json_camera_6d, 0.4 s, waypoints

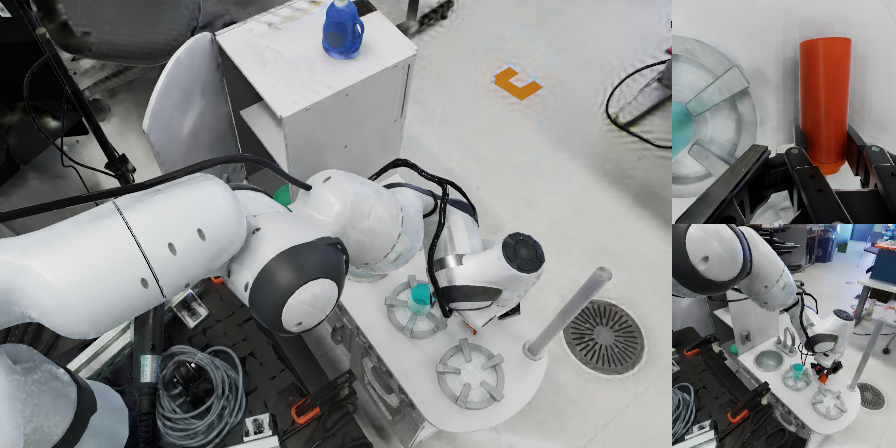R 286 190 1160, 1 43 90, 100 7 -4, 32. Camera 1113, 0 -52 -86
{"arm": {"position": [0.286, 0.190, 1.160], "rotation": [0.081, -0.901, 0.426, 0.997, 0.069, -0.043], "gripper": 0.032}}

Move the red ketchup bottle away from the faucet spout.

{"arm": {"position": [0.288, 0.187, 1.160], "rotation": [0.076, -0.903, 0.423, 0.997, 0.062, -0.046], "gripper": 0.000}}
